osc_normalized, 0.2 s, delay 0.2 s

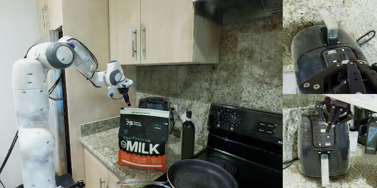R 610 249 290, 43 11 -90, 45 84 32, 0. Camera -47 -737 546, 61 78 -15, 79 -62 0

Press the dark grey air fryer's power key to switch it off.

[0.002, 0.000, -0.002, 0.000, 0.000, 0.000, 1.00]
